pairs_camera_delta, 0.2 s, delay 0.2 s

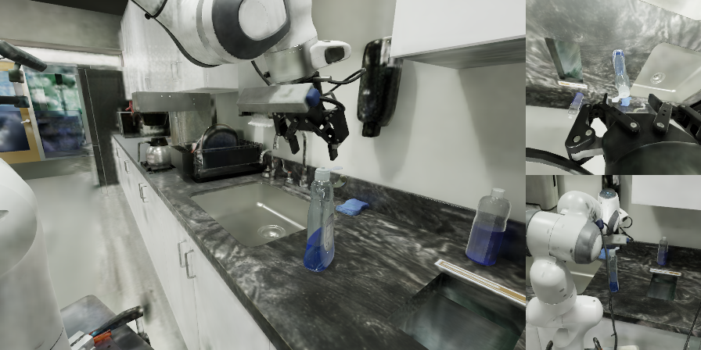R 107 -40 512, 29 79 54, -72 -19 67, 88. Camera 372, 0 -96 -27

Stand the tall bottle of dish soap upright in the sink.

position x=+10 y=+22 z=+14 rotation rx=+0.1 ry=-0.1 rz=-0.1
